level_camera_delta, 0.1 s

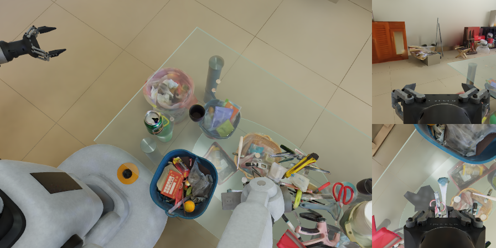R 209 904 14, 13 99 4, -7 -3 100, 23. L -463 836 577, 85 27 46, 48 0 -88, 102. Camera 1001, 0 96 28, 100 0 0

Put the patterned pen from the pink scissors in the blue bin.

R536518506498486493499
